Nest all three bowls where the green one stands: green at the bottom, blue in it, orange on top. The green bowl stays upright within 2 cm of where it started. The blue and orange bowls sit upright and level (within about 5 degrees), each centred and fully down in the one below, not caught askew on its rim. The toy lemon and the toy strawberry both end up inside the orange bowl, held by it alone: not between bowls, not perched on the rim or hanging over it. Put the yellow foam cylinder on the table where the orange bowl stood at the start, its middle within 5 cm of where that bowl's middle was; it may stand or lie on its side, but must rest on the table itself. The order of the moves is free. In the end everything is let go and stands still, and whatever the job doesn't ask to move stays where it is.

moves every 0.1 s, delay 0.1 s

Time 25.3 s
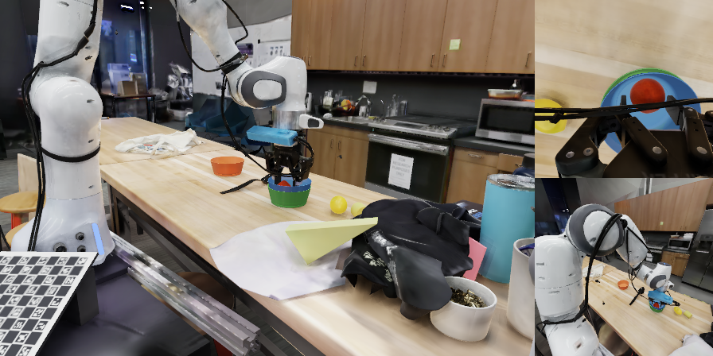C516 R515582495500600500424500564057e426446466

R499498498
R499498499
R499498500
R499498501
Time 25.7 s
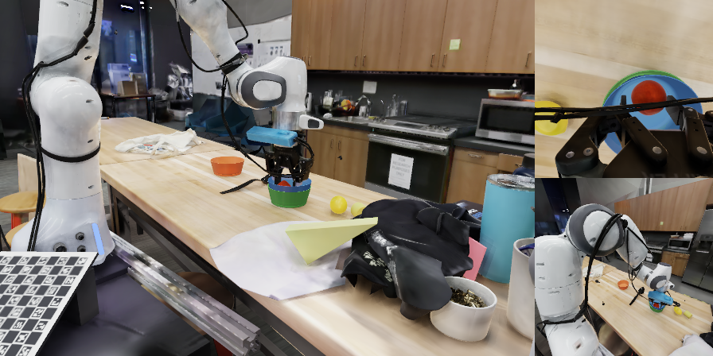C516 R515582495500600500424500564057e426446466

R499498501
R499498500
R499498500
hold
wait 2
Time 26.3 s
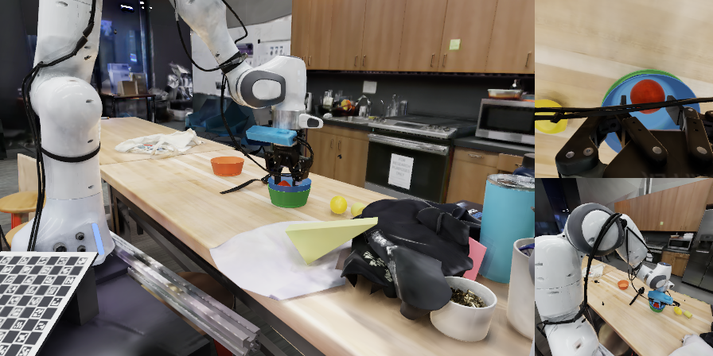C516 R515581495500600500424500564057e425445465

hold
hold
R500500499500499500460
R500500499500499500460
R500500499500499500460
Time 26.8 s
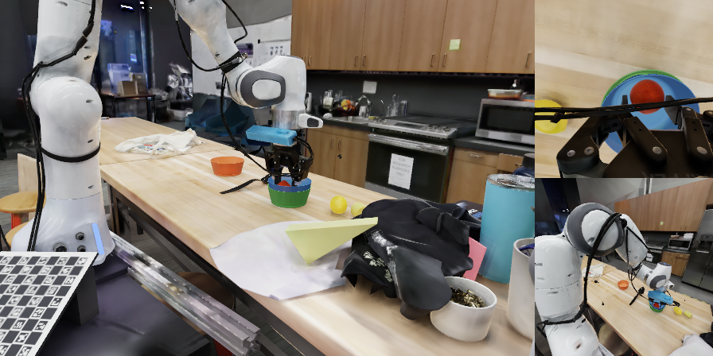C516 R515581495500600500423500564044e425445465

R500500499500500500460
R500500499500500500460
R500500499500500500461
R500491500500500500461
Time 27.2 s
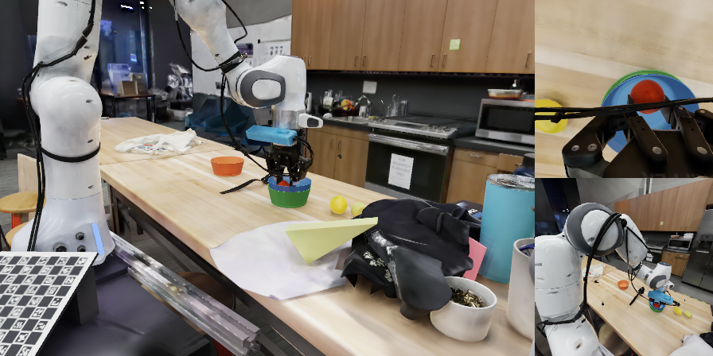C516 R515581495500600500423500564041e425445465

R500483500
R500470500
R499459499
R499449498
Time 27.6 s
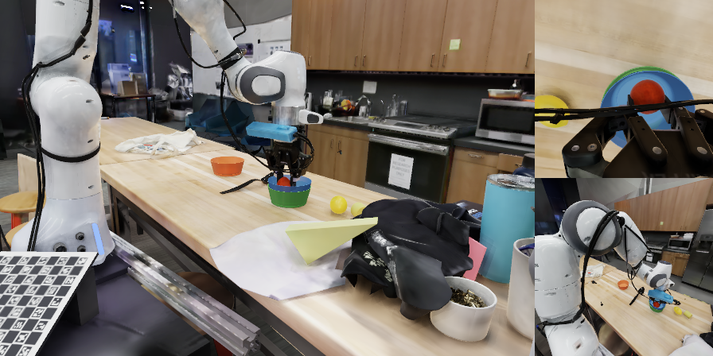C516 R515576496501600502423500564041e422444463

R500443497
R501456496
R501472496497502501490
R502488496497502501490
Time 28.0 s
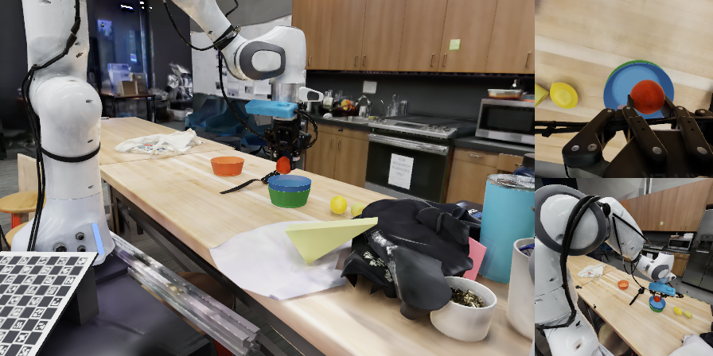C516 R514562496501600503422499563041e416441458

R503498496496502501490
R504501497497502501490
R504501497497502501490
R504501498497502501490
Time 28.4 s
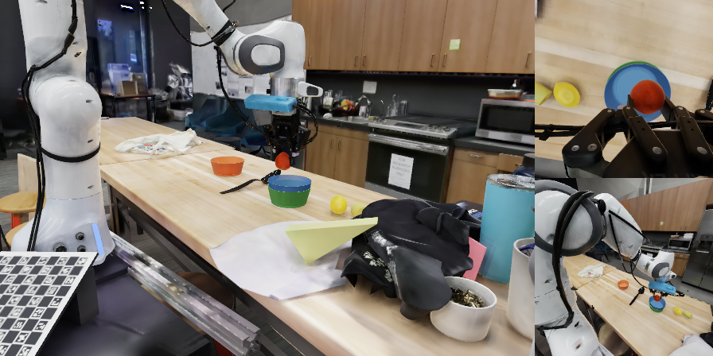C516 R514562495501600502423499563041e415441457

R505501500
R504501501
R503501502
R501501502
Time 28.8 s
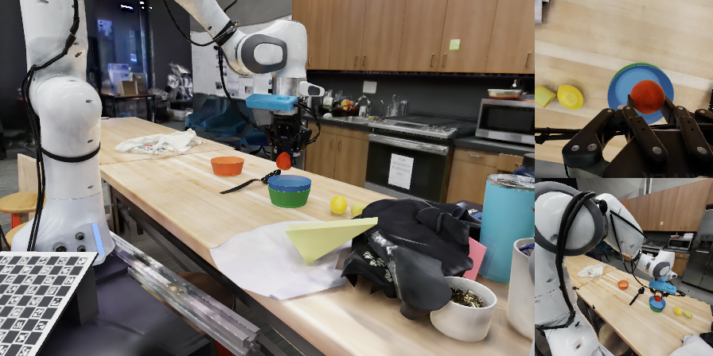C516 R515562494500600500423500564041e416441458

R500500502
hold
hold
hold
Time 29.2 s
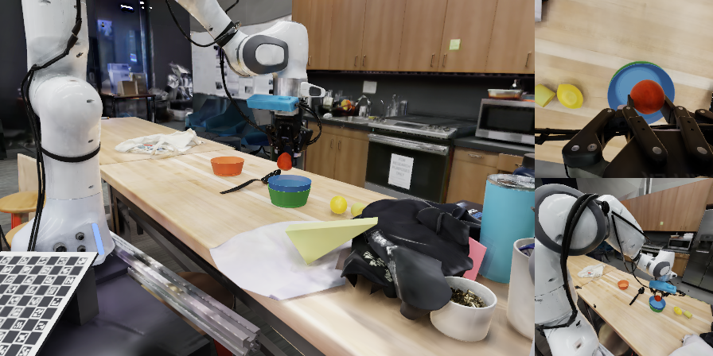C516 R515562495500600499423500564041e416441458

hold
R499499501e499500499
R497500506500502500490e499500501
R495500514500504500490e499500502
R493501523500506500490e500501505
R491501532500509500490e501501508
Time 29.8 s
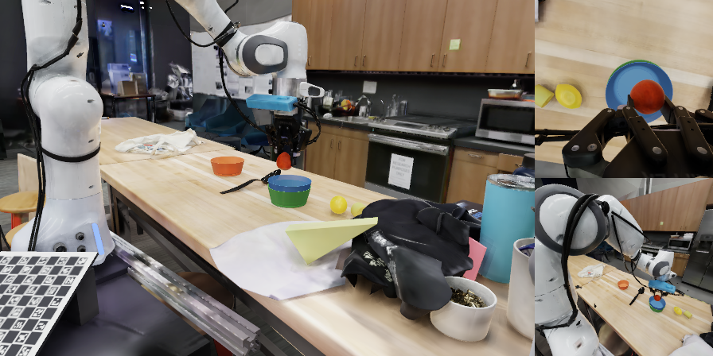C516 R514562497500600499425500567041e416441459

R488502541500512500490e502502511
R485503548500514500490e503503513
R482505554499516500490e503503516
R479506558499517500490e504504518
